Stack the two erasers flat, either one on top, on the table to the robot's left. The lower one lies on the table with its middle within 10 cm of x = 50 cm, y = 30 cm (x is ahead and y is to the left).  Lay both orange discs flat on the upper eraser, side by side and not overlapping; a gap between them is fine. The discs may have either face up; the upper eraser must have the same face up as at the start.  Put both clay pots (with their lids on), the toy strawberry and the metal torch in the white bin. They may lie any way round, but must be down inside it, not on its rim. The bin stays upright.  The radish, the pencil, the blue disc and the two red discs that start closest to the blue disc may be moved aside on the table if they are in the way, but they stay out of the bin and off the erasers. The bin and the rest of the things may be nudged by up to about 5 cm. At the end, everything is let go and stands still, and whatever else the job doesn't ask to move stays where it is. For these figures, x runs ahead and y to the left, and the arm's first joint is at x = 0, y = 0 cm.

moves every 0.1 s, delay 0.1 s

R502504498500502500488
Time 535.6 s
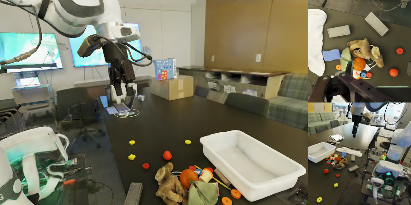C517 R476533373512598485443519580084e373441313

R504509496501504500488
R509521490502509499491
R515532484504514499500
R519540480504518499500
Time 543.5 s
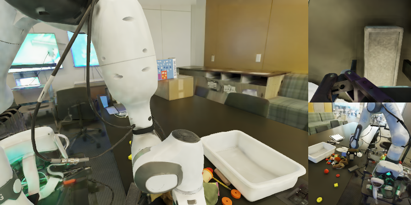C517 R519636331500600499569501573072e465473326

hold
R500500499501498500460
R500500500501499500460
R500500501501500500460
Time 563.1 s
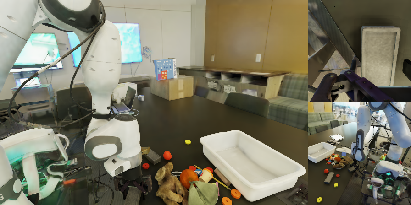C517 R475636366501600500599499488072e452468355

hold
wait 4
R500495502
R500489504
R501482512
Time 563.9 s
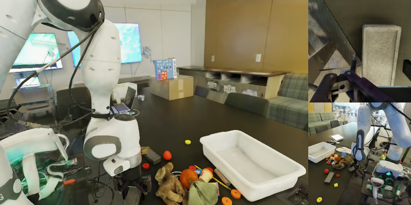C517 R475635366501600500599499488072e451467355

R501477519
R500480520
R499486518
R498492514
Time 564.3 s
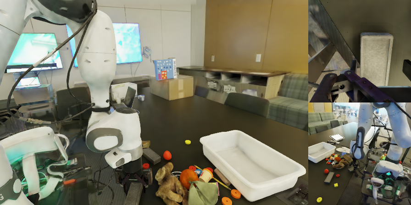C517 R476630370500600500599500489072e447463355

R498497509
R499500506
R499501504
R500501503
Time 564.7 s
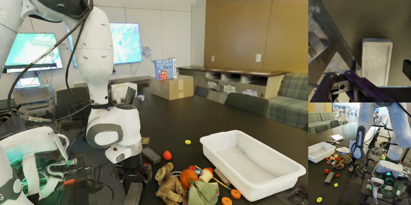C517 R476628373500600500600500490072e444461356

R500501503
R500501504
R500501504
R500501504
R501501504
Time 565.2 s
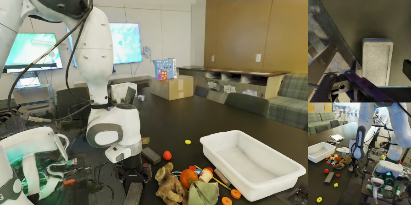C517 R475628373500600500599500489072e444461356

R501501502
hold
hold
hold
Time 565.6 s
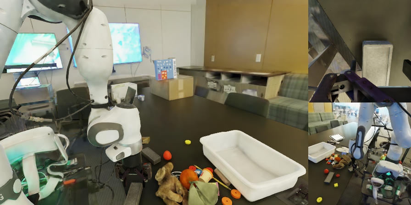C517 R476628374500600499599500488072e443461357

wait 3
R500501497
R499501493
R499501487
R498501480
R498501479
R498501480
R499500487
